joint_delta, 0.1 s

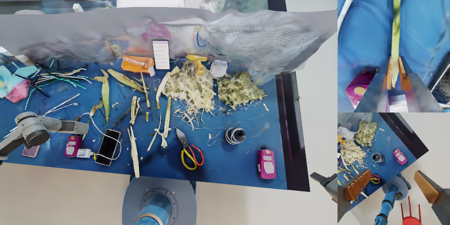R joints 50 11 -110 -72 -116 -101, 299 -495 340, 32 1 -95, -66 -72 -23, 68. L joints 6 48 -85 -87 81 -43, 440 350 28, 6 -6 -100, 1 -100 7, 9. Camera 339 -148 800, 27 10 -96, 8 -99 -9

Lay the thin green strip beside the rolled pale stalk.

L480510474478564450491
